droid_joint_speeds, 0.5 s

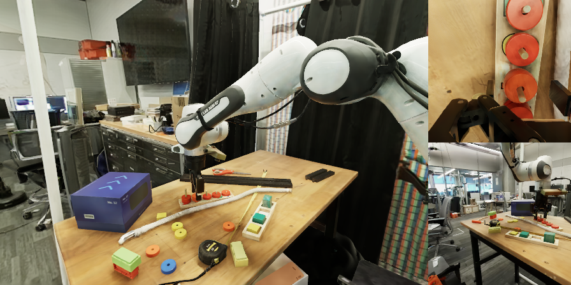R joints -1 35 4 -88 -1 123 -62, 704 28 36, 0 0 -100, -91 42 0, 62. Camera 115 474 432, 71 -66 -25, -68 -73 -3

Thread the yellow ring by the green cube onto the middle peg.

[0.10, -0.22, 0.00, -0.12, 0.02, -0.09, 0.44, 0.00]
